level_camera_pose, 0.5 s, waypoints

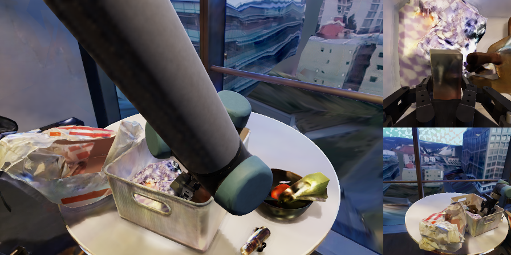R -2 438 485, -26 93 27, 50 -11 86, 50. Camera 534, -1 47 89, 100 2 0
R500610371474593527550489586050

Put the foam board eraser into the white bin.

R499609371474593527550489586068
